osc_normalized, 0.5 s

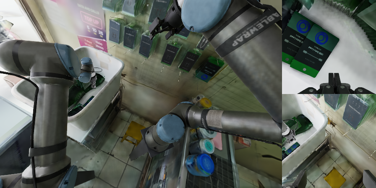R 370 -353 435, 48 3 -88, 2 -100 -2, 88. L 658 -3 -194, 0 0 -100, 99 -16 0, 4. Camera -59 -40 663, 49 -36 -80, -37 -91 19

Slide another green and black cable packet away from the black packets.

[0.000, 0.000, 0.000, 0.000, 0.000, 0.000, -1.00, -0.075, -0.030, -0.166, -0.002, -0.003, -0.177, 0.96]
